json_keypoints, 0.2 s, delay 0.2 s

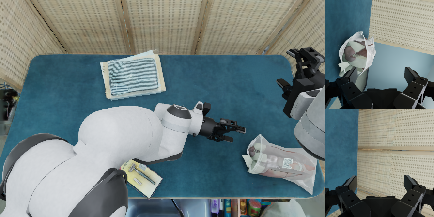R 620 -306 403, 84 22 -50, 48 13 87, 85. L 475 -258 147, -13 -98 -14, 19 -16 97, 85. Camera 270 15 871, 36 3 -93, 11 -99 1
{"right": {"points": [519.5, -332.9, 462.1, 595.1, -312.9, 357.0, 645.4, -299.6, 448.1]}, "left": {"points": [489.9, -140.6, 163.4, 484.4, -267.0, 197.3, 464.7, -249.8, 95.7]}}

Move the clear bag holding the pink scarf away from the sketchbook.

{"done": true}
